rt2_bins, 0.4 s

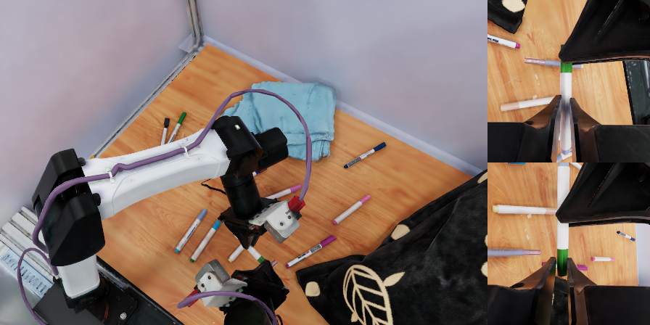R 231 18 137, 62 57 -54, 73 -17 66, 11. L 256 63 139, -41 -62 -66, -91 24 34, 11. Camera 148 2 772, 36 24 -90, 54 -84 -1

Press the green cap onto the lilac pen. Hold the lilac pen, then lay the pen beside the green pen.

0 129 127 127 127 128 126 161 127 128 128 129 130 130 255
